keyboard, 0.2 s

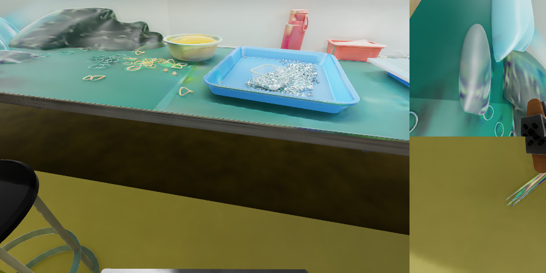R 769 962 128, -4 99 -9, -80 2 60, 32, tips -97 -79 144, -91 -108 147, -68 -126 145, -38 -90 41, -19 -109 33. L -651 -6 700, -5 81 58, -60 -49 63, 48, tips -95 74 149, -102 123 152, -77 141 150, -38 91 41, -19 109 34. Base. Camera 983, 0 59 81, 100 0 0

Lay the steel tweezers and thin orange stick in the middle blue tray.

R> f5 x1 L> x1
